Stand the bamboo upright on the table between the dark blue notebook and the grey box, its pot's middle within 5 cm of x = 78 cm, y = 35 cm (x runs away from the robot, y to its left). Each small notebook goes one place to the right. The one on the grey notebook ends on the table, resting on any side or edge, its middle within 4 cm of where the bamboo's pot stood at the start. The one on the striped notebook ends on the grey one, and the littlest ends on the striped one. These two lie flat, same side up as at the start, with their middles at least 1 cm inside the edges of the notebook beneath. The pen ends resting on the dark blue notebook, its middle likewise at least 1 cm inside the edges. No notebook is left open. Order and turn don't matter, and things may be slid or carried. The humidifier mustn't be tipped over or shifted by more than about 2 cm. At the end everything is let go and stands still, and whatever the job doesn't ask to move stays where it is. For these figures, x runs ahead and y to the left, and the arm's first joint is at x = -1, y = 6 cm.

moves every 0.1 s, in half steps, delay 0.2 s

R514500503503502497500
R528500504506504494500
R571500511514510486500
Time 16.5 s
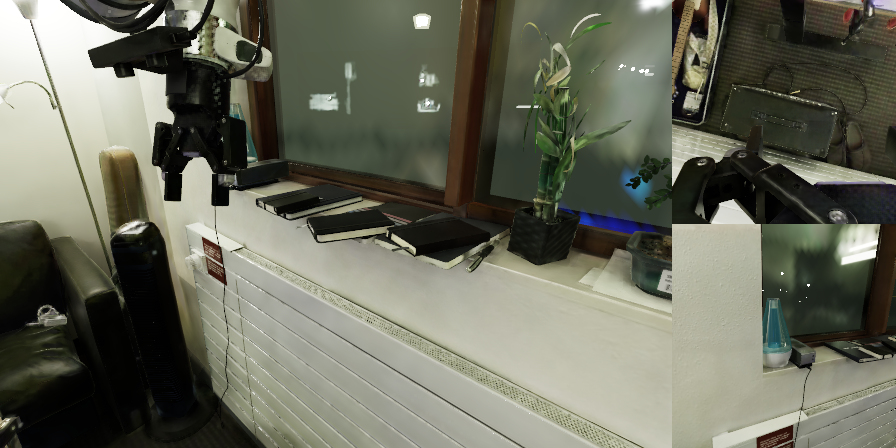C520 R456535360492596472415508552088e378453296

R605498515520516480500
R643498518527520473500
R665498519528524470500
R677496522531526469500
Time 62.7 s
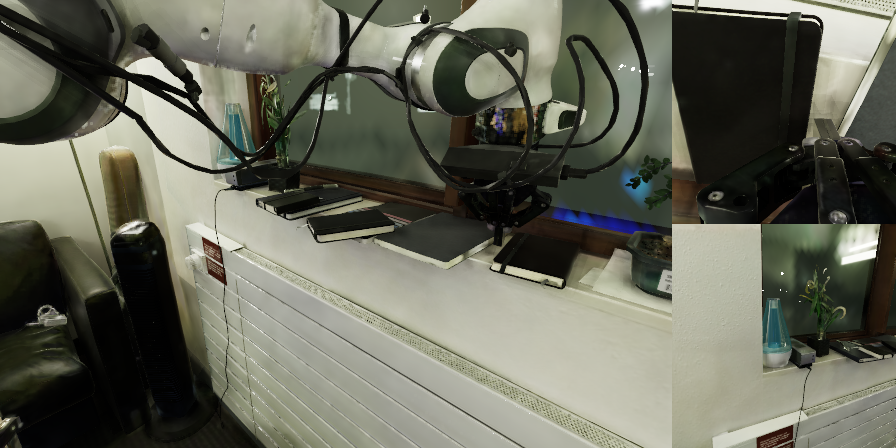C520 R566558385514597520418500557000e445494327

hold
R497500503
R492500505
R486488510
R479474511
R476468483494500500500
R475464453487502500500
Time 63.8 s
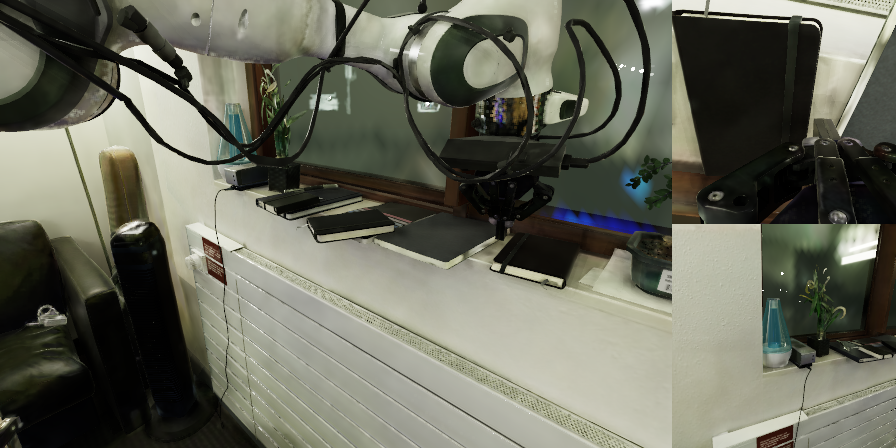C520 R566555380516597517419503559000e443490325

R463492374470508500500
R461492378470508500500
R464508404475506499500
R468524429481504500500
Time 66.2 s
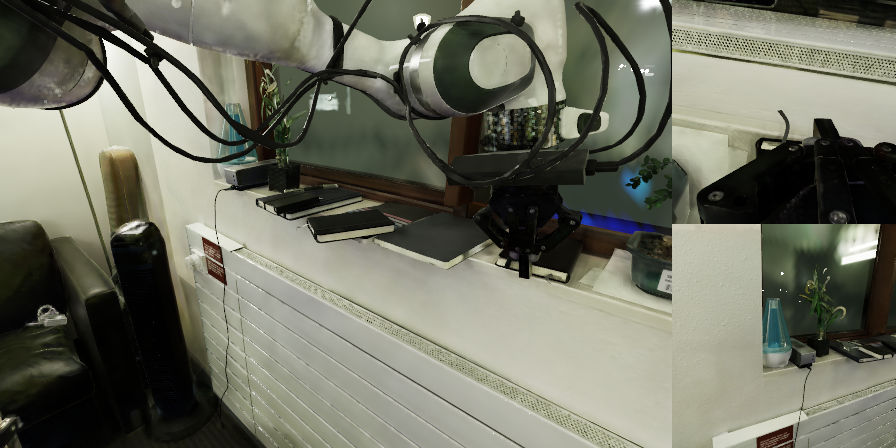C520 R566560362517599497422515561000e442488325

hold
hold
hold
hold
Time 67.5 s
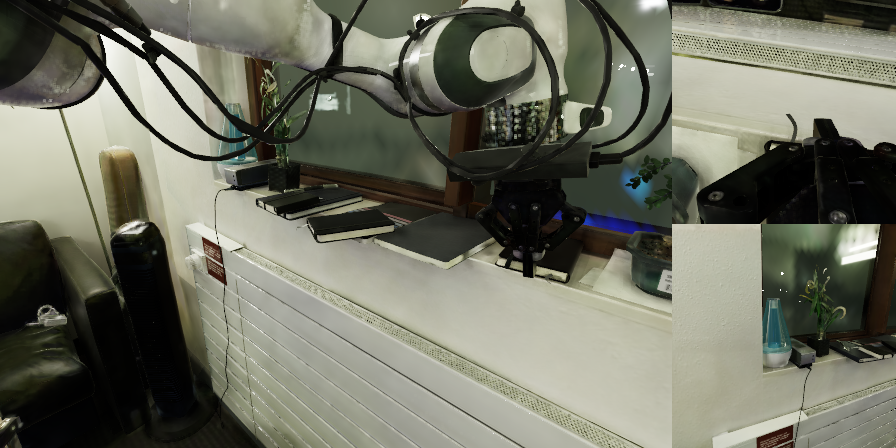C520 R566557360517598495423517561000e440485325

R392458527487484470500
R398480525492486474500
R366496528490482469500
R346500527488478462500
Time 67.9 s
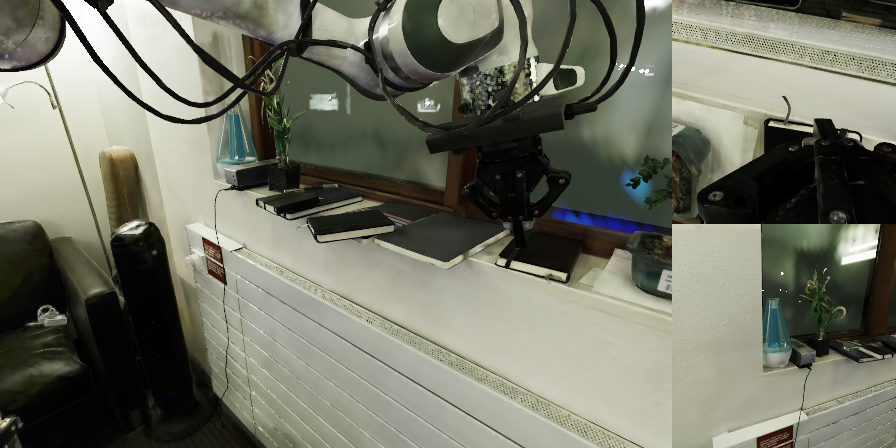C520 R560548364529595490422529556000e430476324

R323500532485474452500
R300500541486470450500
R289500543489468449500
R287500542491466450500
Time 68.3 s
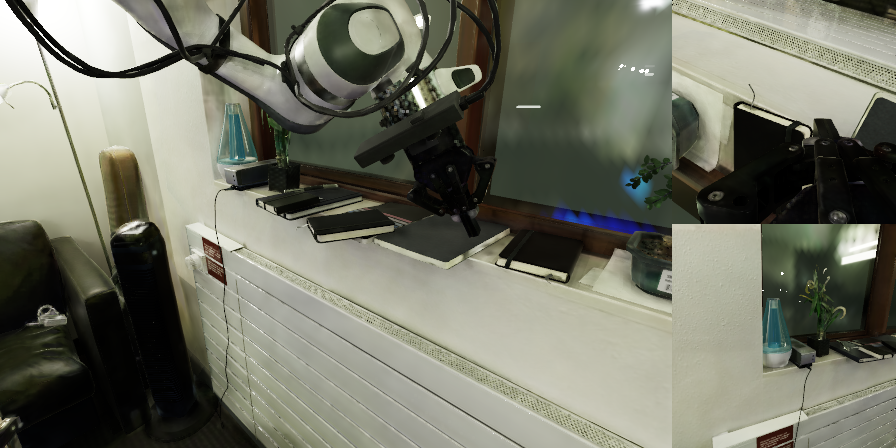C520 R544547371552583483427554542000e413464321

R292498540490466452500
R298498542490466452500
R305498544488468451500
R313498545484470450500
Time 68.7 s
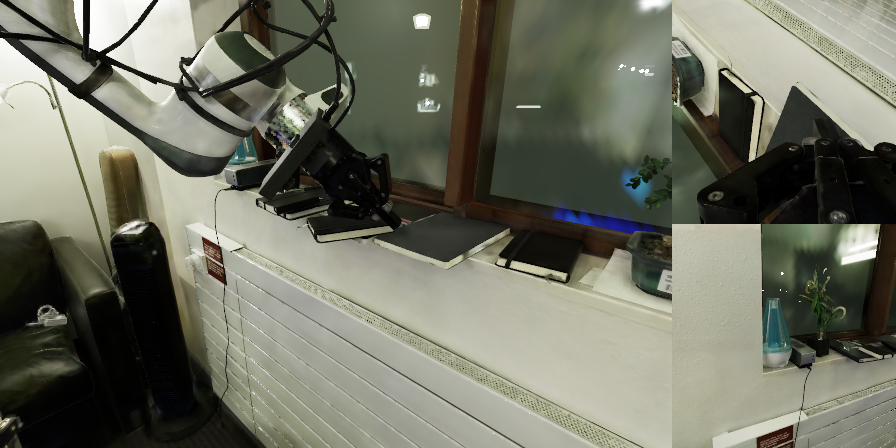C520 R517547380576563486441577525000e396456313

R321500548481472446500
R338506548482474449500
R355512548482476451500
R392512533486480461500
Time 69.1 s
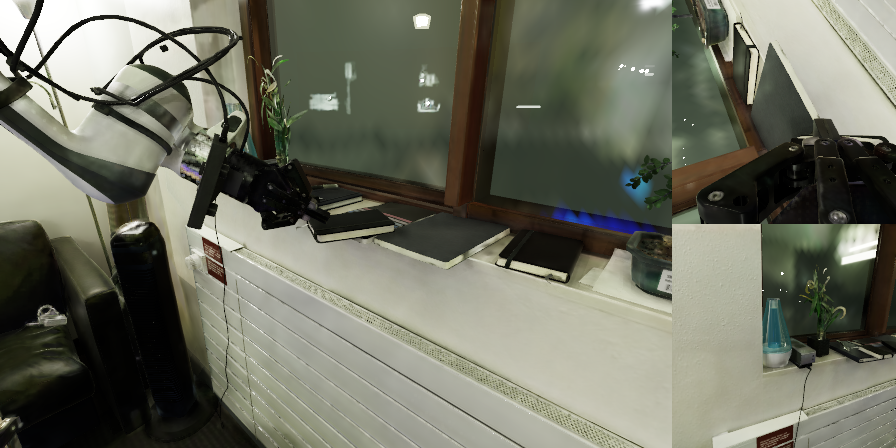C520 R492548390592539494462592509000e387454309

R424514521489486473500
R461512507493492485500
R482510498496496492500
R492508493
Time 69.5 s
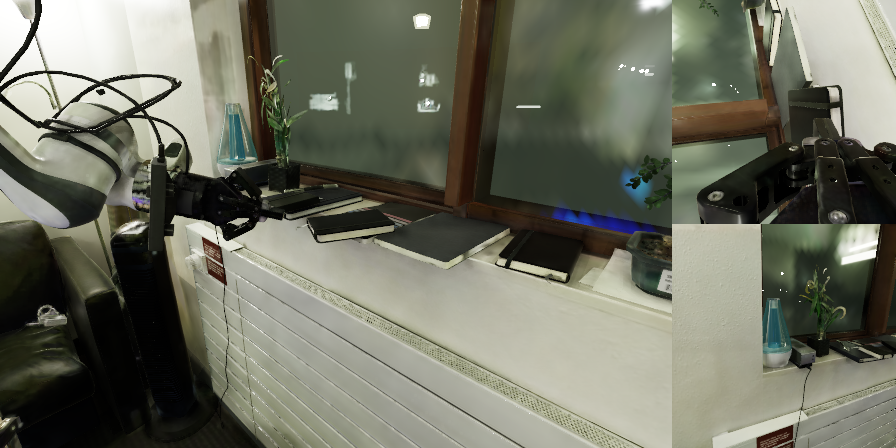C520 R478548396598522500478598501000e384454311

R493508491
R493510491
R493510491
R493508491
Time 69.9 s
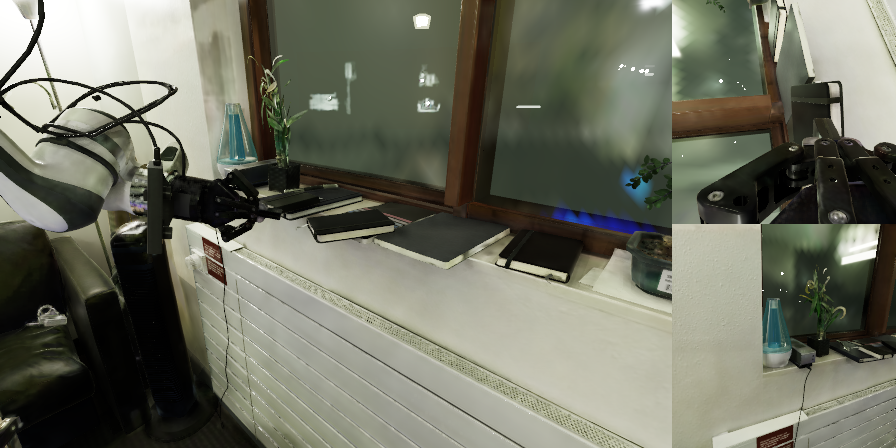C520 R478548396598521501479598501000e384454312

R494506494
R497502497
hold
R503496499
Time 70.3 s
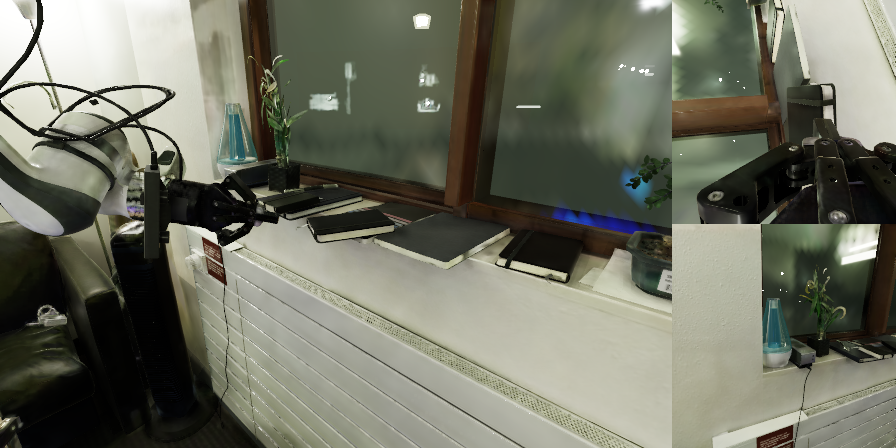C520 R476550395598521501479598500000e384454312

R503496497
R503496499
hold
hold
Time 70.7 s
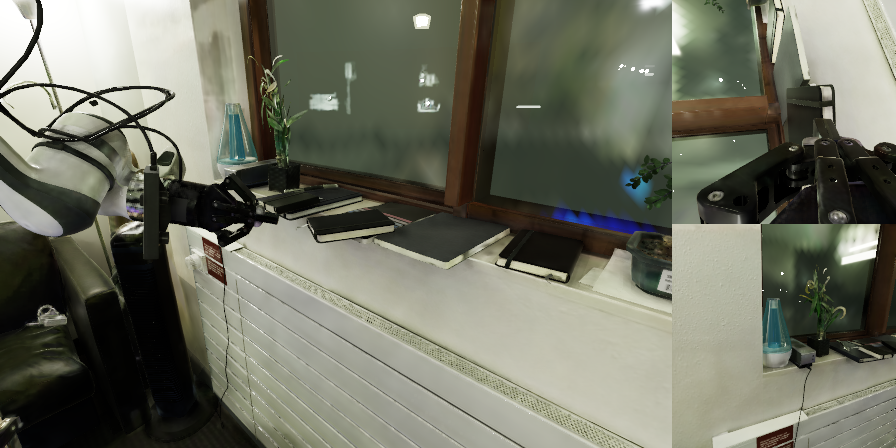C520 R477550395598520501480598500000e384454312

hold
R504502501499500497540
R511506500499500496540
R525516501500500487540
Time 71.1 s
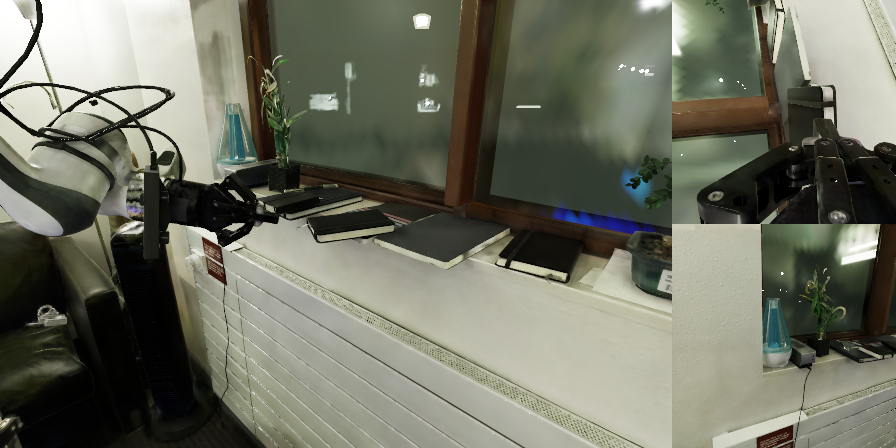C520 R477550395598520501480598500004e384454313

R539530499499500480540
R552546502499502474534
R561558503499502472525
R567556509500502477516
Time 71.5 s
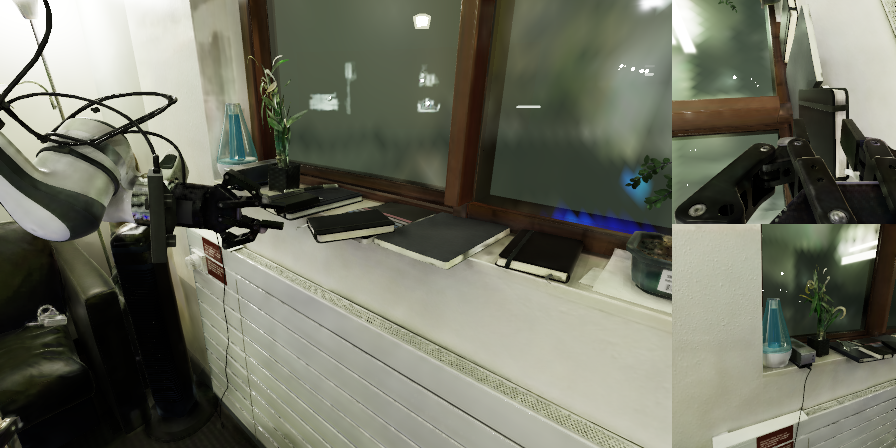C520 R480549394599513502487599500035e386455315

R572548513500502483507
R572534513499502491500
R570524513
R562516510
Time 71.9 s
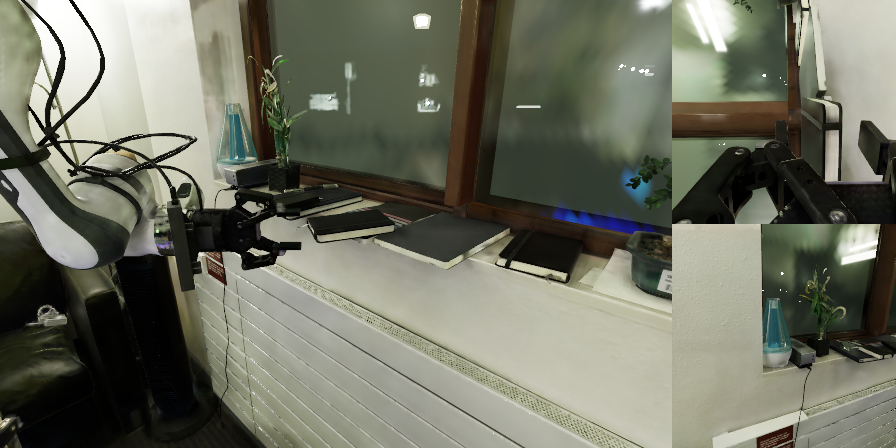C520 R489555394600501502499600500055e394459325

R554514509
R542516509
R531518507
R521520507
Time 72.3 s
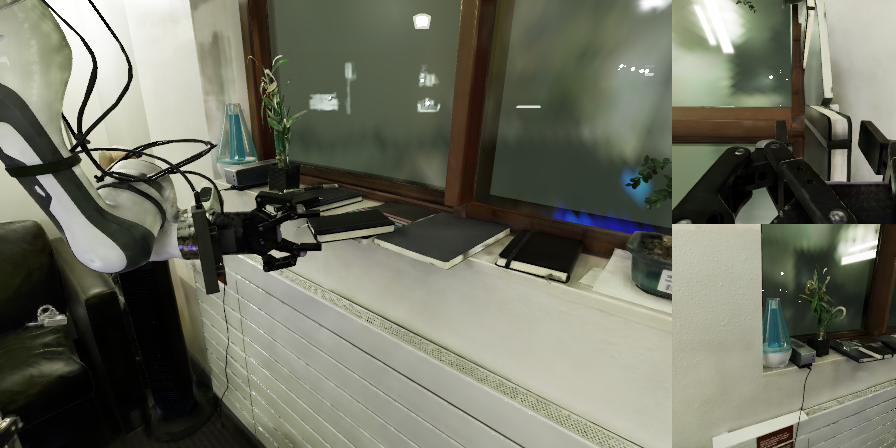C520 R497555394600498501502600500055e397460328

R516522508
R512522509
R512522507
R512522507
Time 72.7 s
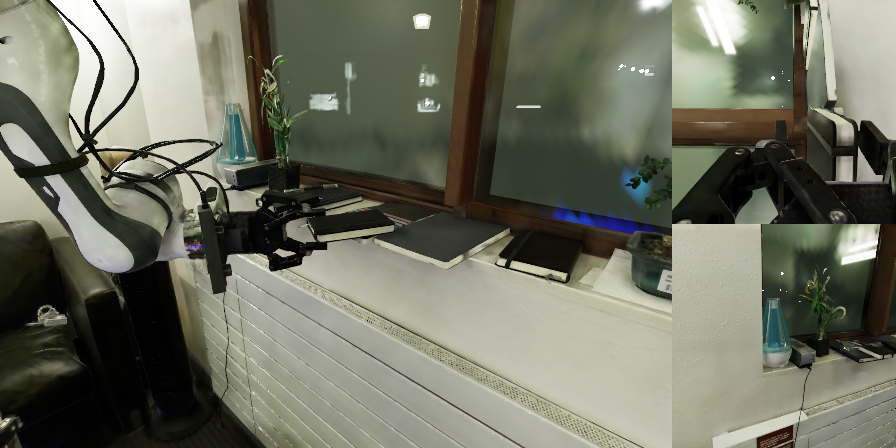C520 R498554394600498501502600500055e398461329

R512522507
R511518506
R507512505
R502506505
R499502504
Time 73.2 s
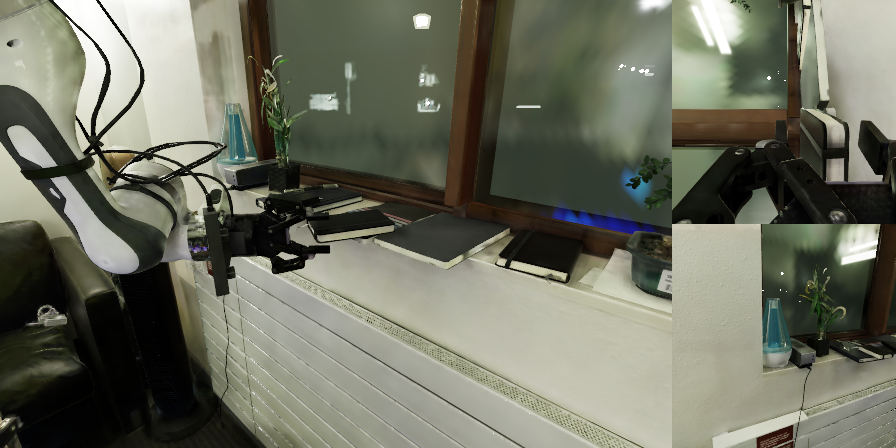C520 R500557395600500501500600500055e399461330

R497498503
R496496501
R496496501
R496496499
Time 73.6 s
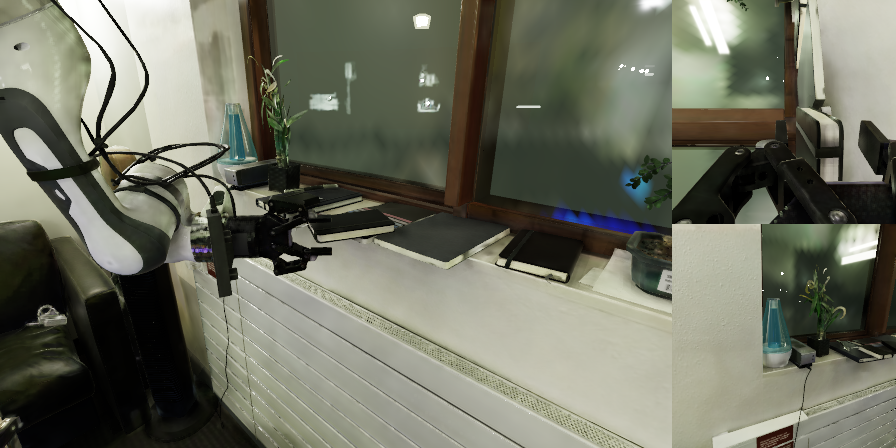C520 R500558396600500501500600500055e400462330

R497496497
R499498497
R499498496
R499498497
R497498497
R497498497
R497498497
R497498497
R497498497
R497498497
R497498497
R497498497500502500460
R499498497500502500460
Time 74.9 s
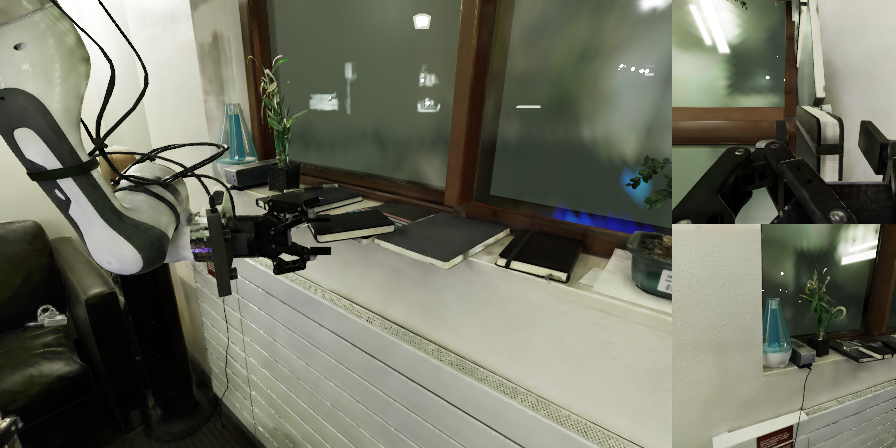C520 R500557396600500501500600500055e399462330

R499498497500502500460
R499498497500502500460
R499498497500502500468
R499500497500502500477
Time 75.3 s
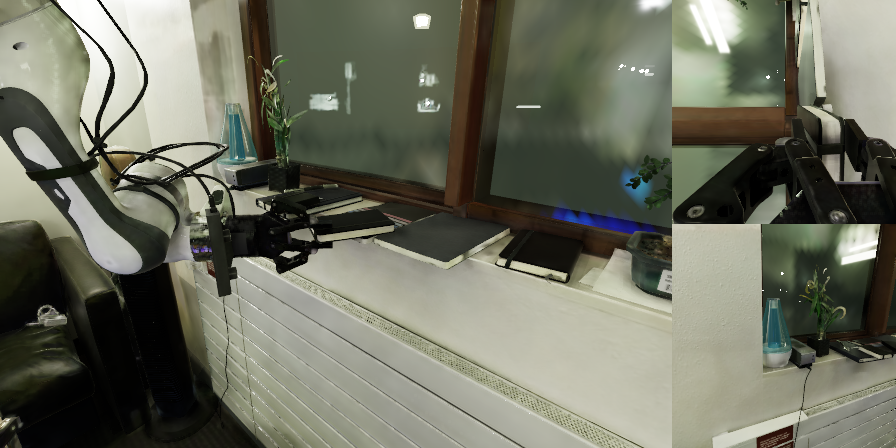C520 R499557396600500501500600500023e399462330

R499500497500502500483
R499500497500502500483
R499500497500500500483
hold
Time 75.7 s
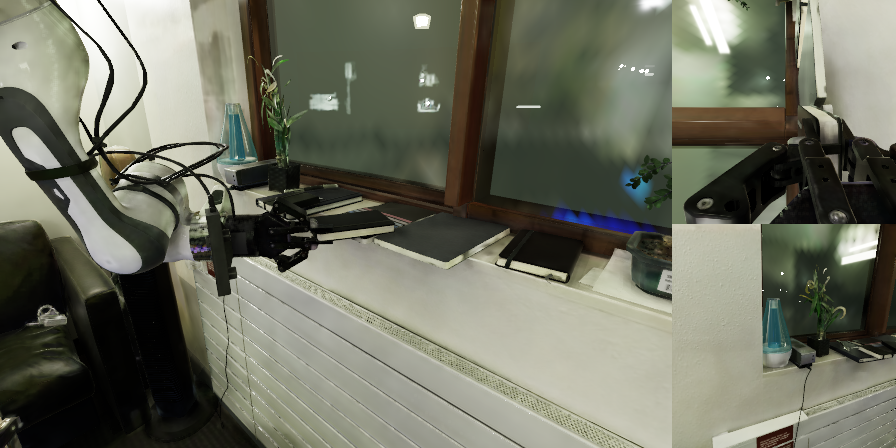C520 R499557396600500501500600500018e399462330

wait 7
R500492500
R500486500
R504468495
R509450493
R537450475500504500490
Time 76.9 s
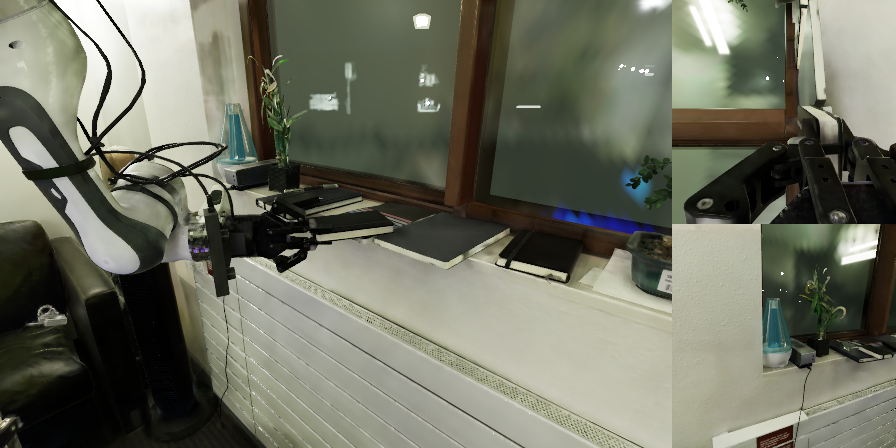C520 R499557395600500501500600500018e399461329

R565460455497506501490
R593476438497508503490
R610486431497506503490
R619490437497504501490
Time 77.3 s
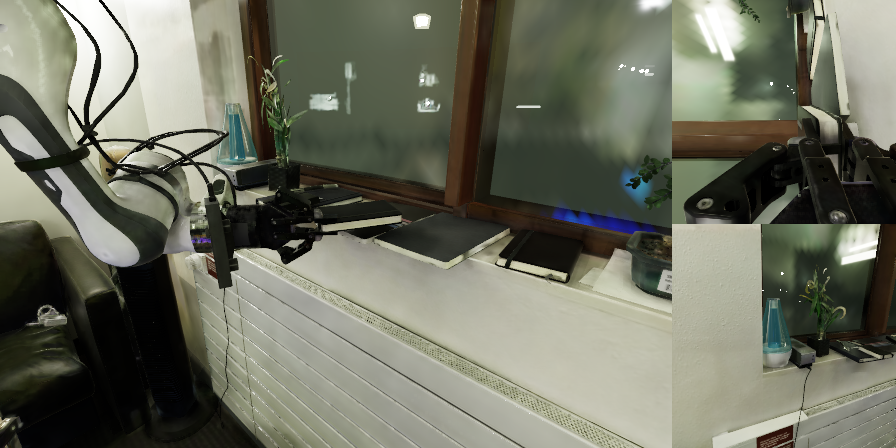C520 R505551389600499497501600501018e398460326

R620492444497504501490
R607498458
R596508471499500502490
R570526494
